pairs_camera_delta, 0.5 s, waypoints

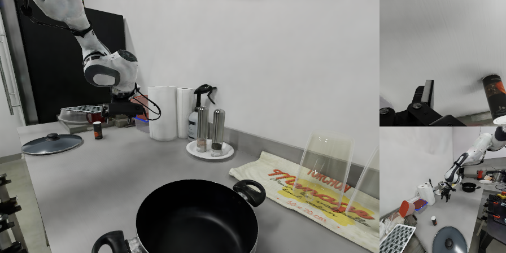R -335 -17 876, -34 69 63, -87 1 -49, 88. Camera 391, 3 -95 -30

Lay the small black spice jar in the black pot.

position x=-120 y=-27 z=+78 rotation rx=+12.1 ry=-14.5 rz=-3.1 grip=-1
